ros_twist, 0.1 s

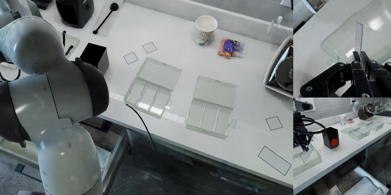R 577 310 93, -1 0 -100, 84 55 -1, 5. Camera -1 -151 962, 45 4 -89, 9 -100 0

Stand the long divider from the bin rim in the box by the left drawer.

twist: {linear: {x: 0.003, y: -0.001, z: -0.004}, angular: {x: 0.00, y: 0.00, z: 0.89}}
gripper: {position: 0.000}
